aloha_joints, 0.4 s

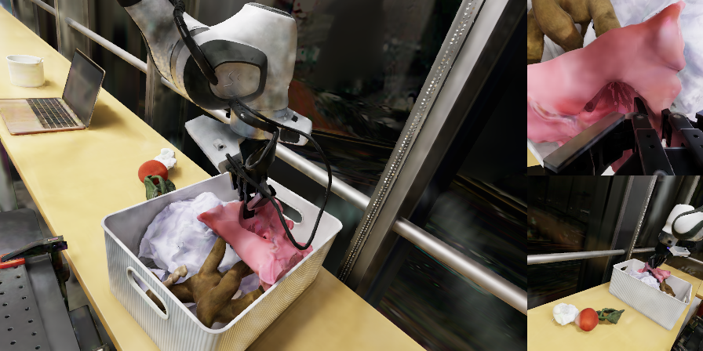R joints 0 23 -4 -113 1 143 2, 639 -42 182, 11 -2 -99, 11 99 0, 14. Camera 299 -412 538, 61 63 -48, 78 -59 22
[0.006, 0.407, -0.072, -1.975, 0.017, 2.490, 0.037, 0.16]

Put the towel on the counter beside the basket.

[0.109, 0.120, -0.063, -2.028, -0.028, 2.241, 0.157, 0.00]
